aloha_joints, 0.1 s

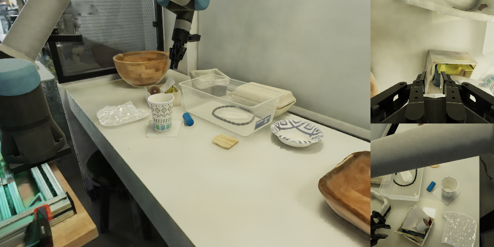R joints -175 -47 66 -84 -93 20, 637 176 142, -40 -8 -91, -22 -96 18, 24. Camera -58 -685 406, 59 67 -46, 74 -67 -2
[-3.059, -0.828, 1.150, -1.473, -1.616, 0.353, 0.28]

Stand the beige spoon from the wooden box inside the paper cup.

[-3.060, -0.829, 1.195, -1.514, -1.617, 0.352, 0.29]
